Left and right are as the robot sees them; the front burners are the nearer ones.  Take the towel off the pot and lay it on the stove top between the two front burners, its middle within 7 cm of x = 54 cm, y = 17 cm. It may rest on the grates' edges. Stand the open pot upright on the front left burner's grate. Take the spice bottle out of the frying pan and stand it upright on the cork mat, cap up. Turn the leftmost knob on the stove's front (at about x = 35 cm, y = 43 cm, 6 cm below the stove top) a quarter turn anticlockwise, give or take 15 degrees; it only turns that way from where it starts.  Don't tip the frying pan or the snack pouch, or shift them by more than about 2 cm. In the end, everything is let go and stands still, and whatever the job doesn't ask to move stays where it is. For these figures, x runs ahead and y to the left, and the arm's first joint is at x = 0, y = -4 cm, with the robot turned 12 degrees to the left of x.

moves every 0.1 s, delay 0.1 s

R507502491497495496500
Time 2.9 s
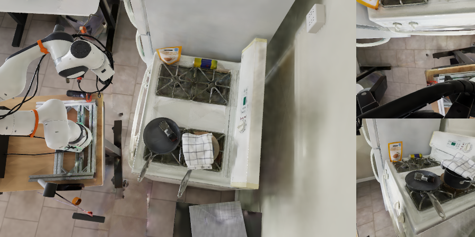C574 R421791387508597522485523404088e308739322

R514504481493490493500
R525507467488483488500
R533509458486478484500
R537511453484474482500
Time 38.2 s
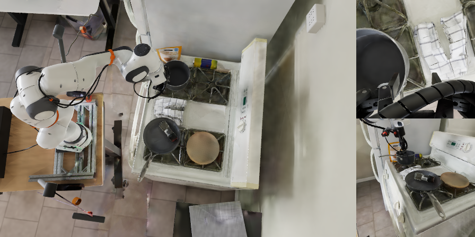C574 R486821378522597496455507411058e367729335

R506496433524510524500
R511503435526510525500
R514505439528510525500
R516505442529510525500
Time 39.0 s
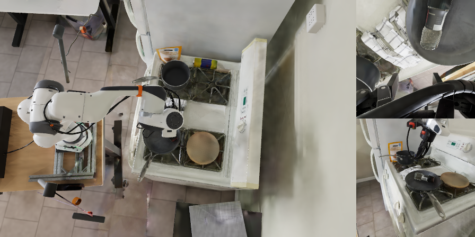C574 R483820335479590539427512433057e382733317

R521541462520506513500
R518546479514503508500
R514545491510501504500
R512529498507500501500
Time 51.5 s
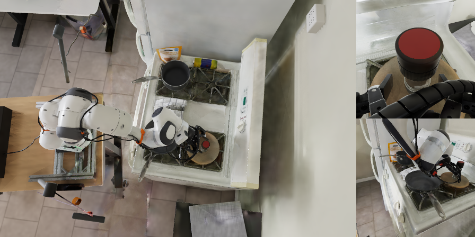C574 R539841301569562463454500411074e400743318

R500494497
R500494497
R499494497
R499496497
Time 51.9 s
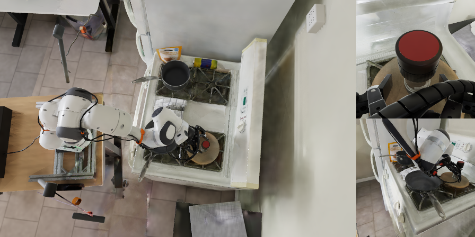C574 R539840301570561463453500411075e400743318

R499498498
hold
R499502500
R489489506
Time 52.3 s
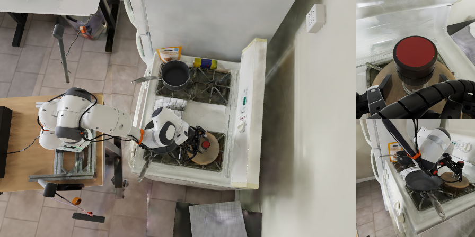C574 R539839300570561463453500412075e397742318

R479476512
R463460525499500500500
R450448535498499499500
R440448546497498498500
R434452553495497497500
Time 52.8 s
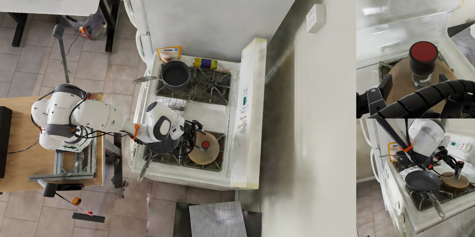C574 R533828308572560465455502411075e390737320

R433460558495496496500
R434466561495497495500
R436469561495497494500
R438469561495497493500
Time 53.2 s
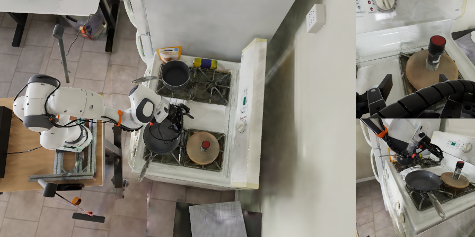C574 R515815330577555468461500408075e368729327

R439468561496496492500
R440468560496496492500
R441471561497497492465
R441475562497497491465
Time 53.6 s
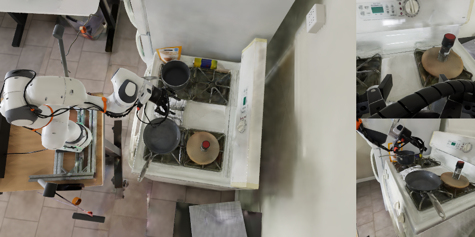C574 R500806350583548471468499405072e351727330

R442483564497497491468
R443489565497497491477
R445496566497496492486
R447500567498496492500
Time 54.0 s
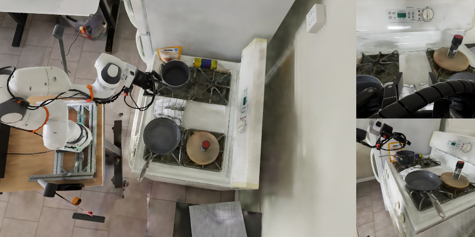C574 R483803372588540474473497404039e338728332

R448502567498496492500
R449503568498496492500e495501501
R450503570498496492500e503500503
R451504572499495493500
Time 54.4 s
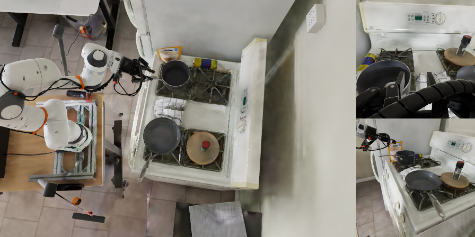C574 R469804390592533477478495403039e334729334

R454516573499495494500
R458524574500496495500
R465543568500496496500
R471559563501497498500
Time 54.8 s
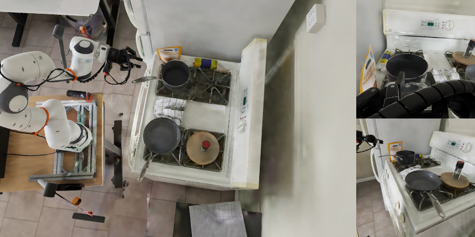C574 R452808411596522482483492402039e340729338

R481575555502497499500
R487586549503497501500
R493594543503498502500
R495600539503499503500
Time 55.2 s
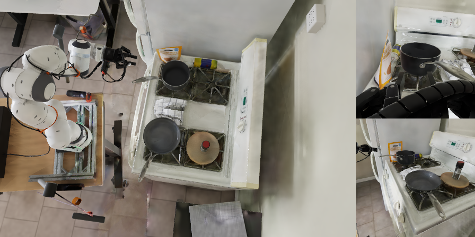C574 R445827421597517485487491401039e363732348

R498602533503500503500
R500603527502501502500
R503595521502501502500
R505587517
